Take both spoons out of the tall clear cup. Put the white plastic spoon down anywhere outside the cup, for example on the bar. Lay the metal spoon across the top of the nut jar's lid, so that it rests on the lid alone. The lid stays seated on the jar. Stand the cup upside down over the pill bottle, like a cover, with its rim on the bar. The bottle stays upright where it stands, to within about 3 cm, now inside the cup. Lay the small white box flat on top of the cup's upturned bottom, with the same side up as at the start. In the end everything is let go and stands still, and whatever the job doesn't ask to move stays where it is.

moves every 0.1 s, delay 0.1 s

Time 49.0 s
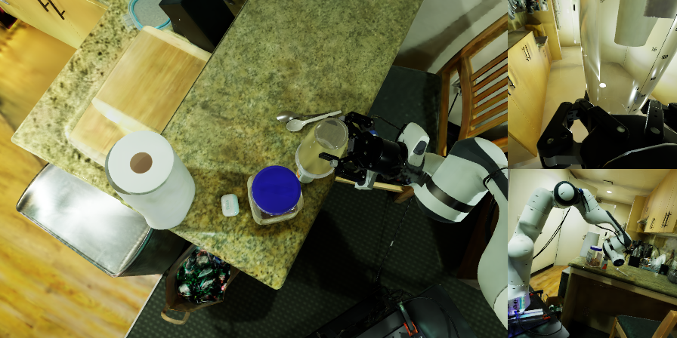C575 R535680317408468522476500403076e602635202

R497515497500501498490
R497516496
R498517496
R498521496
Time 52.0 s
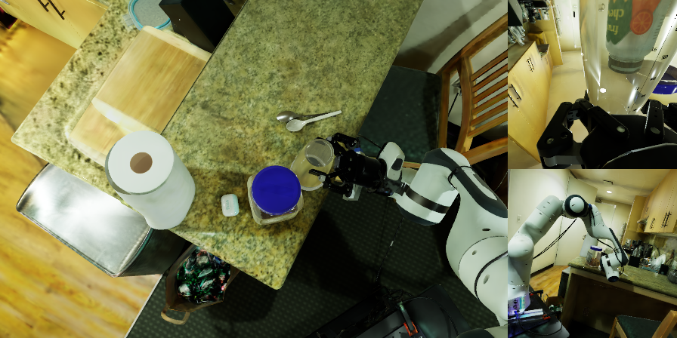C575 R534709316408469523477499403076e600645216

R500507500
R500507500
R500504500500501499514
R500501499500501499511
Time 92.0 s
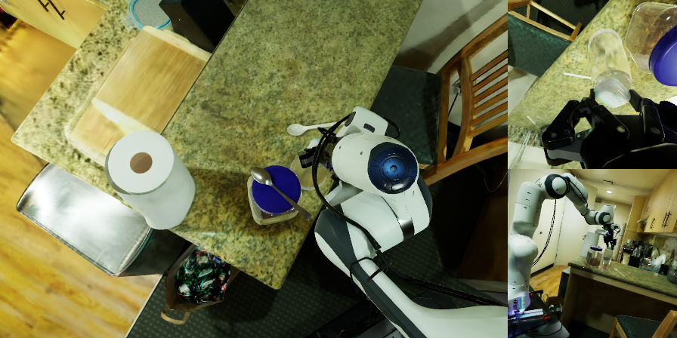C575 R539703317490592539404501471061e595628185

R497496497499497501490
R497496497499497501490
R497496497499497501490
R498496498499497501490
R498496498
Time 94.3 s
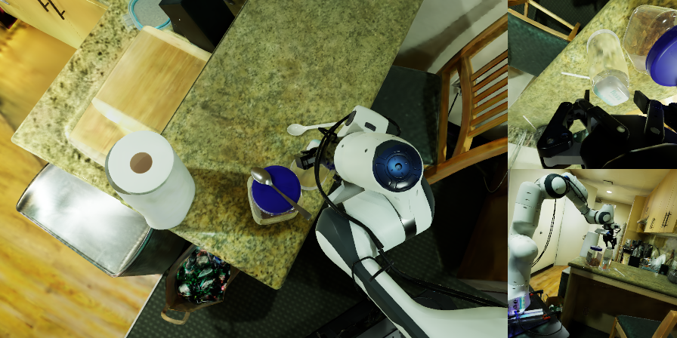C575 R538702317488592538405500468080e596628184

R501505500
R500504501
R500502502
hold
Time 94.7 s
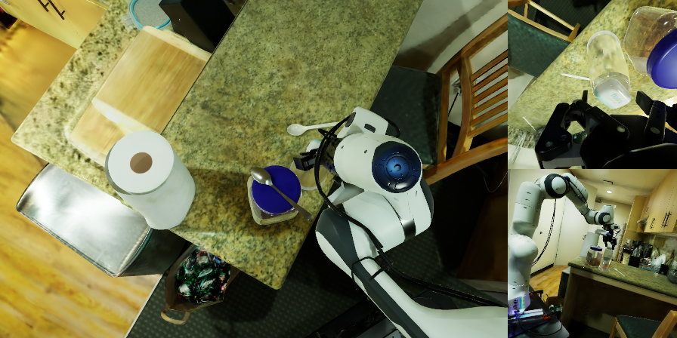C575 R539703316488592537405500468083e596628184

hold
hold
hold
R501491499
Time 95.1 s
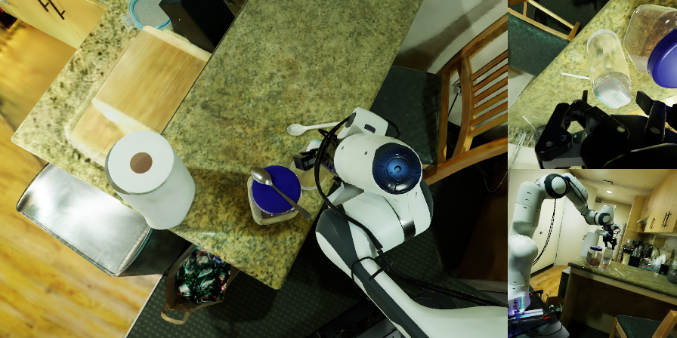C575 R538703317487592538405500468083e596628184

R501483498
R502468494
R504456490
R511449473
R518446457
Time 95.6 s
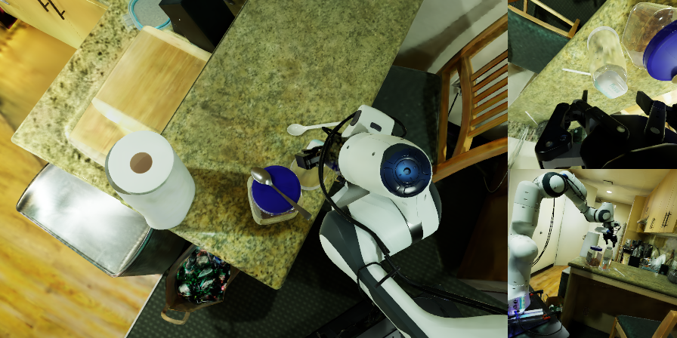C575 R539696316487591540405500468083e597627181

R519458453497500499500
R518473455497500499500
R514488461497499499500
R510498469497499499500
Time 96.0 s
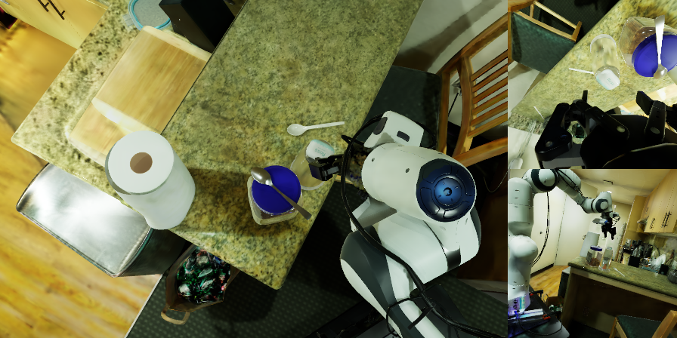C575 R544682306487590541405501469083e601625171

R507501475497499499500
R505501479497499499500
R504499481497499500500
R504498482497499500500
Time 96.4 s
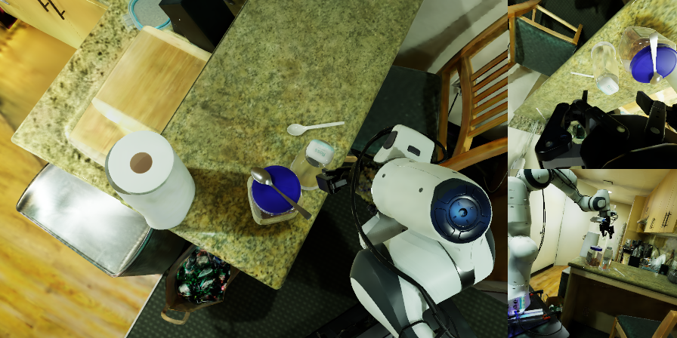C575 R546682301488591541405501469083e604624165

R503498482497499500500
R503498482497499500500
R502498484497499500500
R501499487497499500500
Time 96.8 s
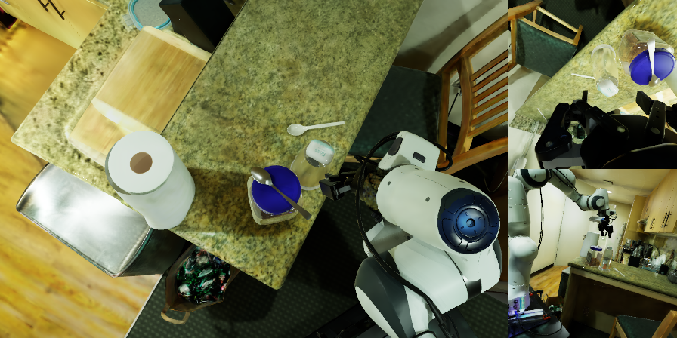C575 R547681298488590541405501469083e605624162

R500500489497499500500
R499500491497499500500
R499501492496499500500
R498500492497499500500
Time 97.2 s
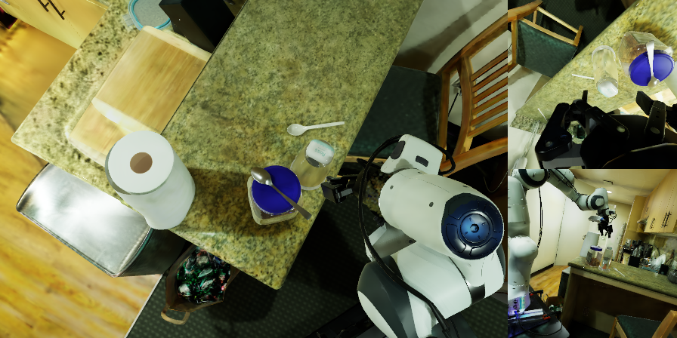C575 R548681297488591541405501469083e606624161

R498499494
R498498496
R498498498
hold
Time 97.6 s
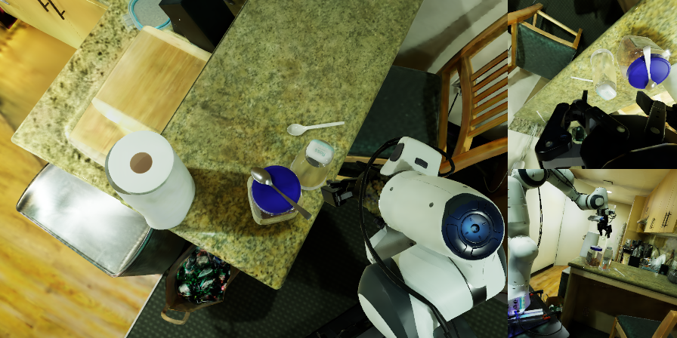C575 R548681295487591539405500468083e606624161

hold
hold
R500499502
R500499502
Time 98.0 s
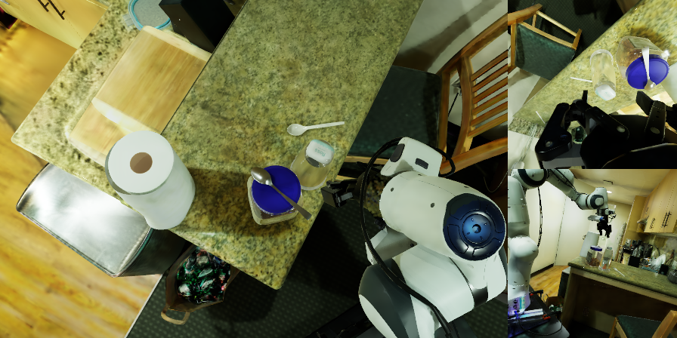C575 R548681295487591538405500468083e606624160

hold
hold
hold
hold
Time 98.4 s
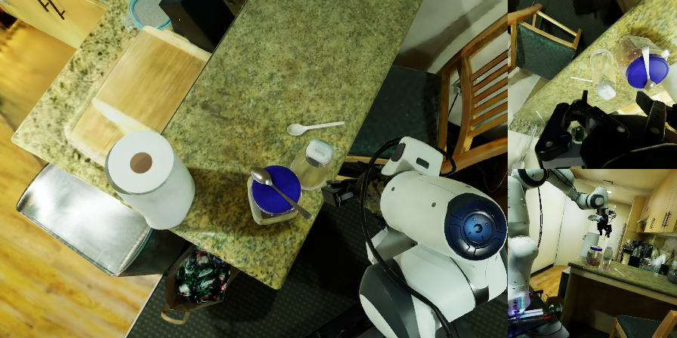C575 R548680295487591539405500468083e606624160

R499501501
R499501501
R499501501
R499501501
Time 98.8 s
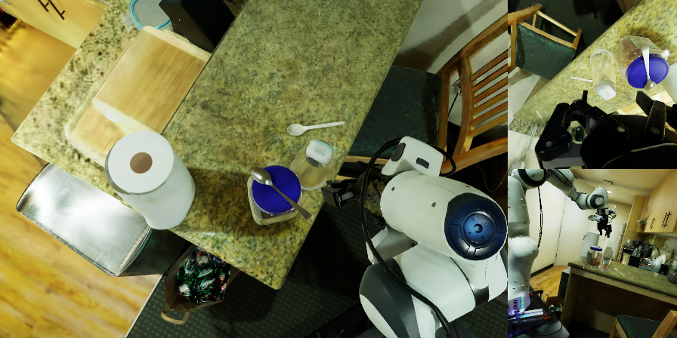C575 R548680295487591538405500468083e606624160

hold
hold
hold
hold
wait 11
done
